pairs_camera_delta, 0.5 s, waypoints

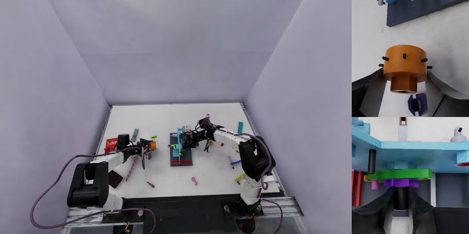R 59 175 873, -85 37 38, -5 -76 65, 20. L -157 182 872, 83 -3 56, 1 100 3, 54. Camera 878, 0 -62 -79

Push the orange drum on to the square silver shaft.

R: position x=-6 y=+0 z=-2 rotation rx=+4.2 ry=+0.5 rz=-1.6 grip=-13 | L: position x=+65 y=+0 z=+3 rotation rx=+6.3 ry=+17.6 rz=+0.5 grip=-12
